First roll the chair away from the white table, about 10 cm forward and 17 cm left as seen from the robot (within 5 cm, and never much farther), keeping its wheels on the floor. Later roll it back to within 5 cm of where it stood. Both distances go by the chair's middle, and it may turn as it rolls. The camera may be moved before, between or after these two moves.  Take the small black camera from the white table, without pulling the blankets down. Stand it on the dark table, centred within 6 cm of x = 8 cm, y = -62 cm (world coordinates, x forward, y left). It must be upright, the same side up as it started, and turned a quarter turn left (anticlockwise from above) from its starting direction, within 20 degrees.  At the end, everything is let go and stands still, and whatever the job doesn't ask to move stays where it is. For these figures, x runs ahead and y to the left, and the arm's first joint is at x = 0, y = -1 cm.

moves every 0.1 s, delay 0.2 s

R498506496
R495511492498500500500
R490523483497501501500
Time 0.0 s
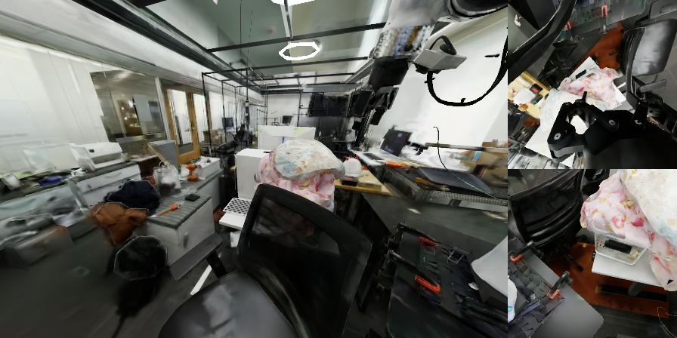C520 R584511364503597523412513454089e677436275

R485532476495501501500
R479545467494502502500
R475554460493503502500
R472562455492503502500
R471566452491504502500
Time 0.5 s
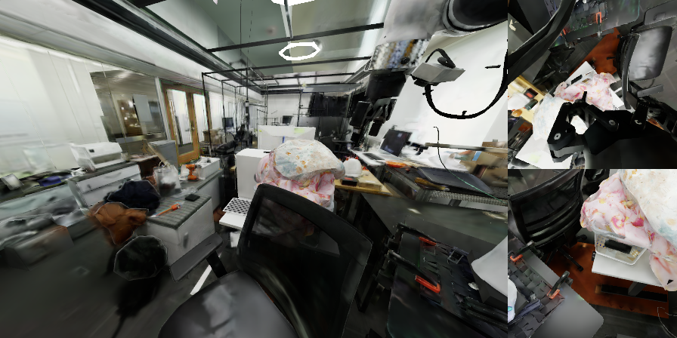C520 R580523355503599517412510453089e675435278

R471567452491504502500
R471565453491504502500
R475557459492503502500
R477550464492503502500
R482538473494503501500
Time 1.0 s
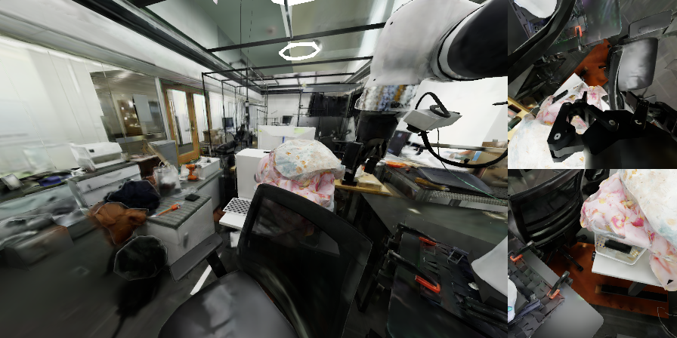C520 R570547337501600506411504454089e668431285

R485528480495503501500
R490517487497503501500
R493508492498502501500
R495502495
R495499497
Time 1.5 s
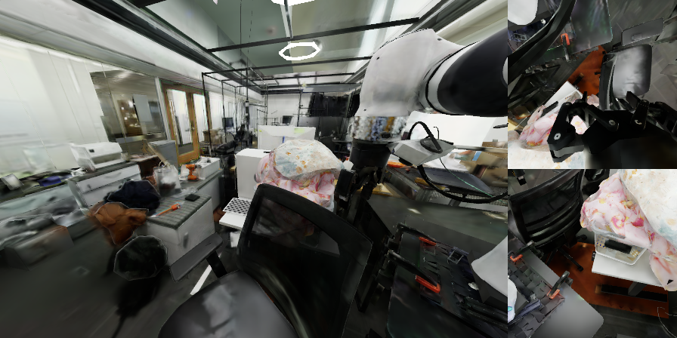C520 R566557330502600501411502455089e660429291

R495498497
R495498497
R496498497
R497498498
R499499499
hold
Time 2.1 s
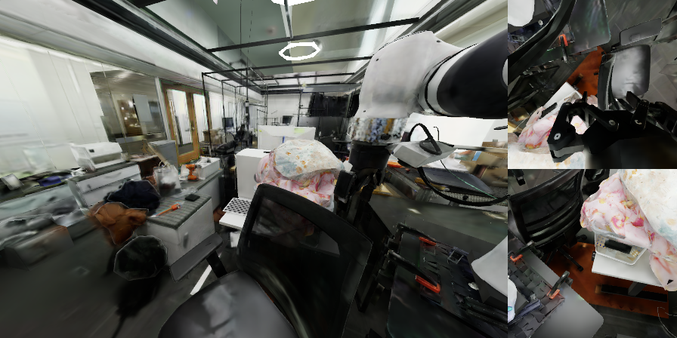C520 R565558330501600500410501456089e659429292

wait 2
R500505501
R499511501
R498522500
R499532501
R500541501
R502545504
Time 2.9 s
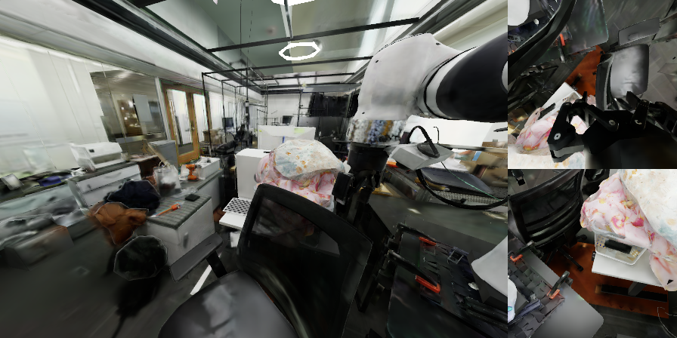C520 R564559329500600500410500457089e657429294

R503545505
R503544505
R503537505
R503531504
R503521504501499499460
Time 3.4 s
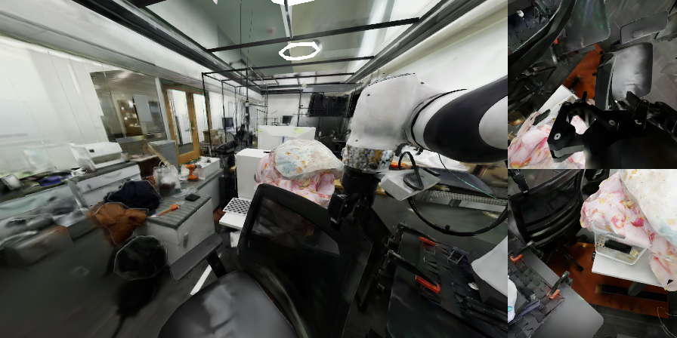C520 R563573328500600500410500457089e646429302

R503514504501499499460
R503508504501499499460
R503504505501499500460
R503502505501499500460
R503502505501499499460
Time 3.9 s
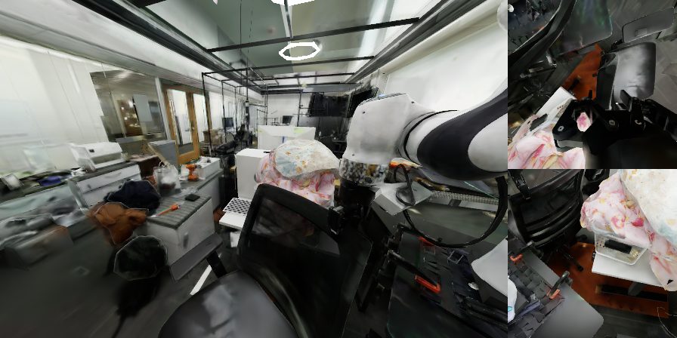C520 R563580328500600499409500458058e640430308

R504501505501499500460
R501500504501498500460
R501500504501498500461
R501500504501498500461
R497500503
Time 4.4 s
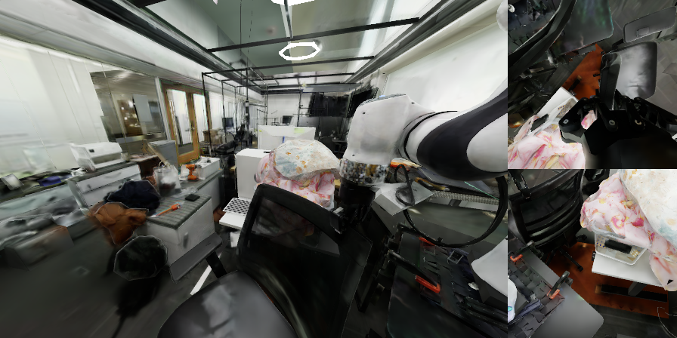C520 R564580329500600499409500458039e640430308

R492500502
R483500501
R474500499
R462500497
R451500495
R441500492
R434500490
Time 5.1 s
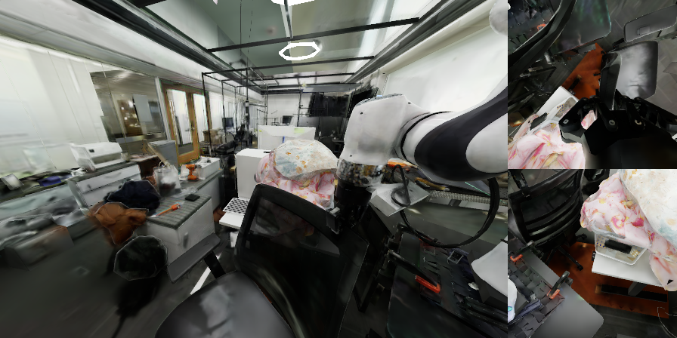C520 R559580328500600500409501458039e637431311

R429500488
R428500488
R428500490
R429501491
R434501494501497499490
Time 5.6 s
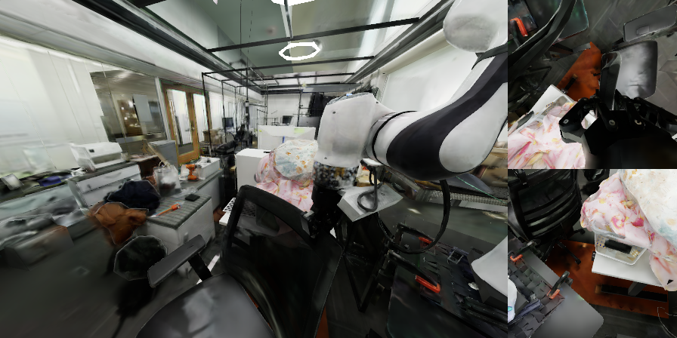C520 R542580324500600500409500459039e628435318

R439501496501497499490
R448501498502497499490
R455501500502497499490
R465502503502497498490
R473502504503497498490
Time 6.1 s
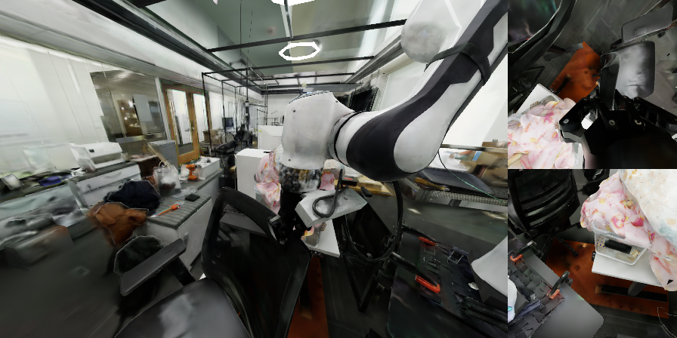C520 R520580319499600498409498459037e616442324

R483502506503498497490
R490502508503498497490
R496502508504498497490
R499502509504498497490
R500502509504498497490
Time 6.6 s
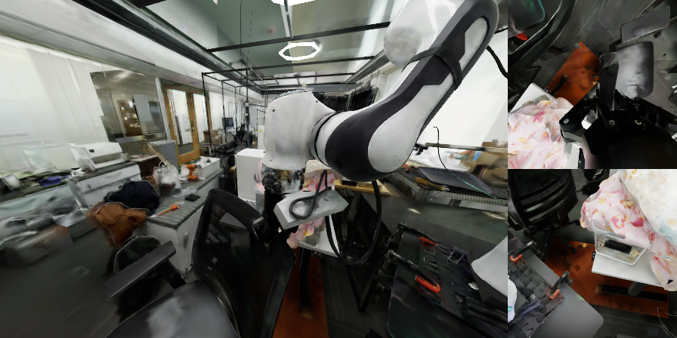C520 R514580318498600497409497459037e612446325

R500502509504498497490
R500502509503498498490
R500502509503498498490
R500502509503498498490
R505502509503498498490
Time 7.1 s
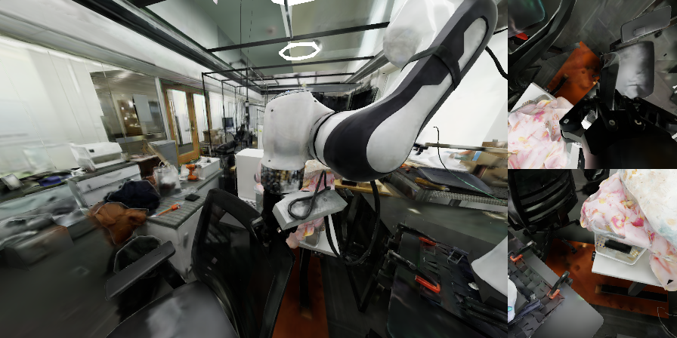C520 R513580318499600497409498459037e611446325

R511502510503498498490
R521502511503498498490
R530502513503498498490
R545502515503499498490
R559502517503499498490
R576502520503499497490
R591502521503499495490
R602502522502499494490
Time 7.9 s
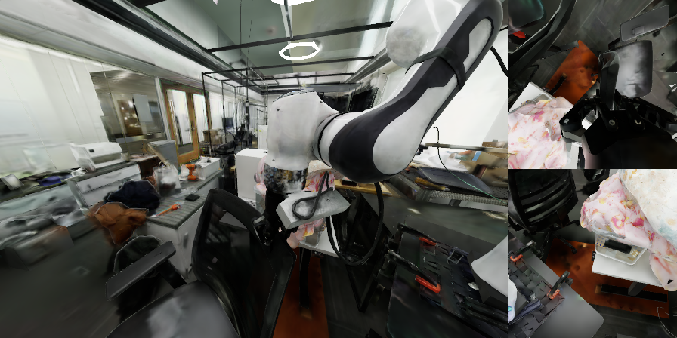C520 R515580319496600498409495458036e613444325

R608502521502500493490
R609502519502500493490
R608502517503500493490
R603502515503500493490
R597502514503500494490
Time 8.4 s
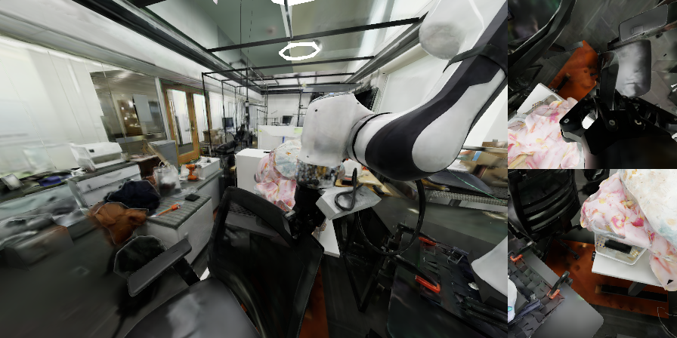C520 R534579324495600498409494458036e625437320

R587502513502500495490
R579502512502500495490
R568502510502500496490
R558502509502500496490
R547502508502499496490
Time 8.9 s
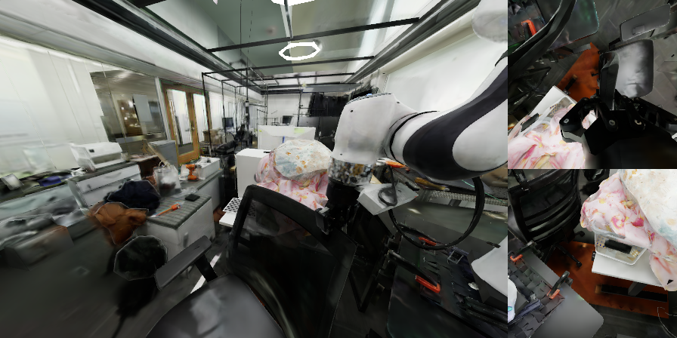C520 R555579327497600498409497459037e636431312

R537503507502499497490
R527503507501498497540
R520503506501497497540
R519503506501497497540
R517502507501498498540
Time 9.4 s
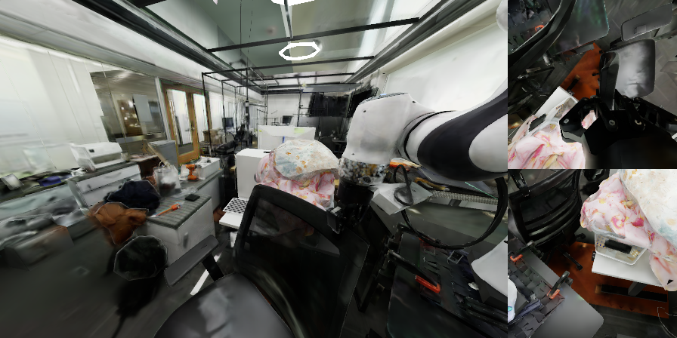C520 R562579328498600499409498459040e640430308

R515501507501498499537
R515501507501498499528
R515501508501498499520
R515501508501499499511
R513500507
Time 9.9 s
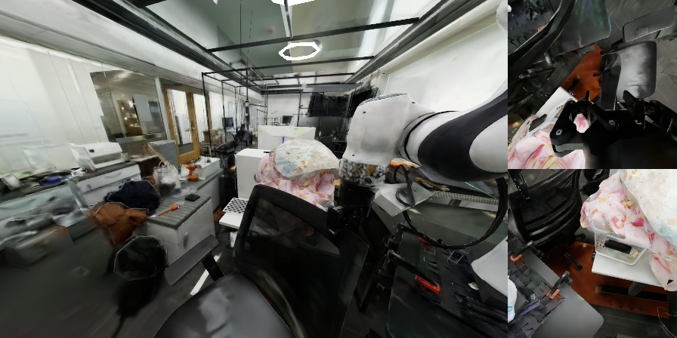C520 R563580328500600499409499458088e640430308

R509499504
R504498502
R501498500
R499499499
R498500498
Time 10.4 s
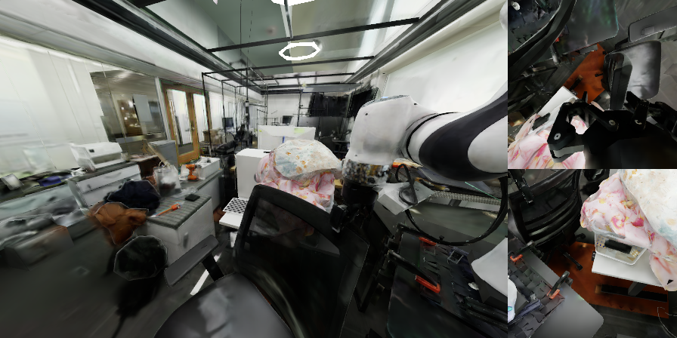C520 R567580330501600500410501457089e642430307

R498501498
R498501498
R498501499
R498501499
hold
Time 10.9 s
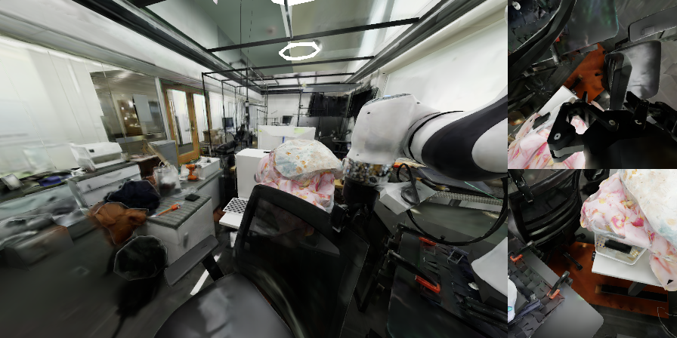C520 R567580330501600500410501457089e642429307

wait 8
R498494500
R498486500
R499472500
R501459501
R506453505501500500500
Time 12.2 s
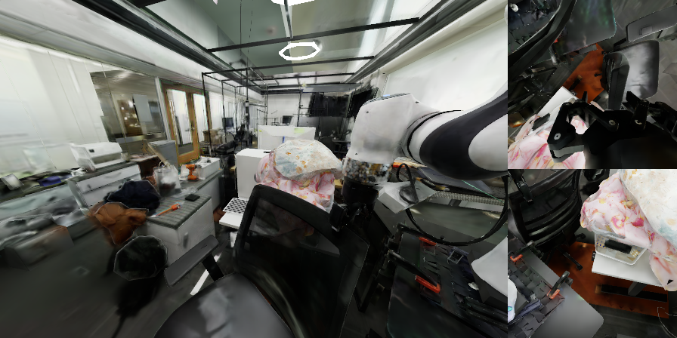C520 R565579330500600499409499458089e644429305

R511451509502502500500
R520461520502507502500
R527472529501511503500
R538485542500517505500
R546494552500521505500
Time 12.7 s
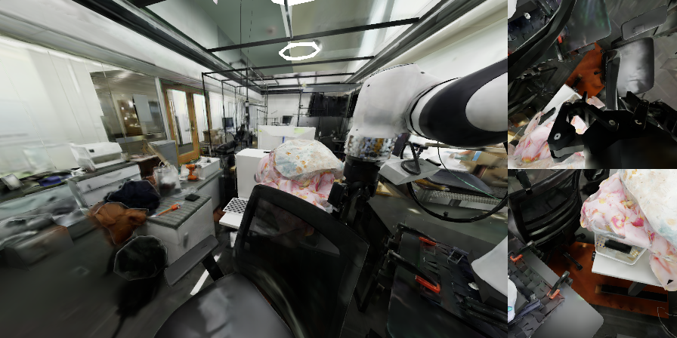C520 R566565335497600500407497465089e653428297

R553500564500525507500
R555502571501528509500
R556503574501530510500
R556503574501530510500
R555504574500530510500
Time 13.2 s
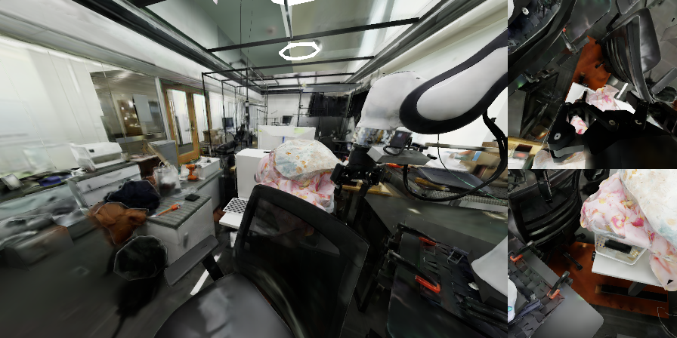C520 R583565360488599501401488498089e658428297

R553506573499531510500
R553512573498532511500
R552516574497532512500
R552522574495532513500
R553527574494533515500
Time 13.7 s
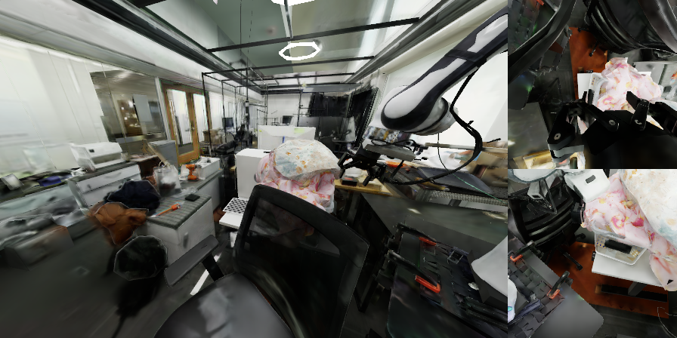C520 R601566386477597508410475535089e658428304

R553533572492533516500
R553538570492533517500
R551542565490531519500
R550545562490530521500
R550547559490530523500
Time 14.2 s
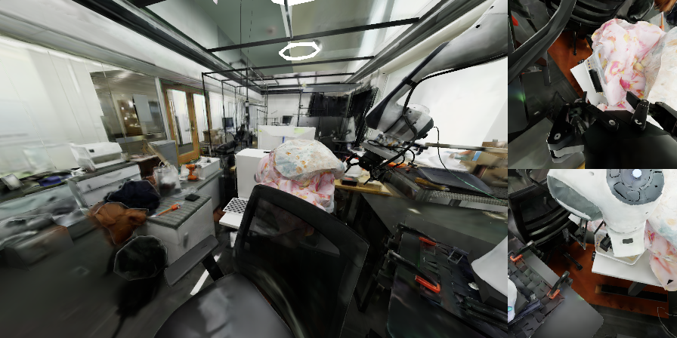C520 R624576413459590515447463576089e653432328

R551549557490530523500
R549553554490530524500
R547556553490529524500
R539562550490528525500
R534568548490527525500
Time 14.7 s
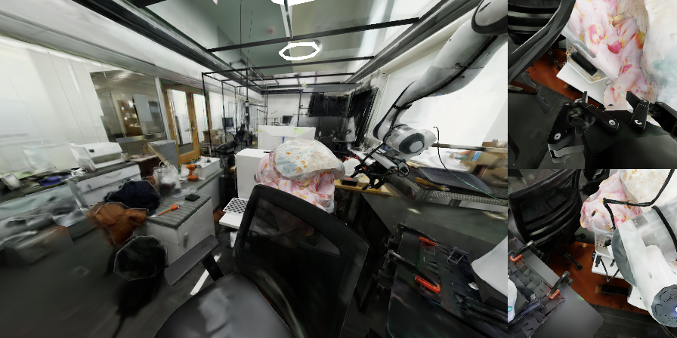C520 R641591430443579524490465593089e652444352

R522574544490524525500
R513579541491522524500
R501582537492519523500
R494583533493517522500
R489581530494515521500
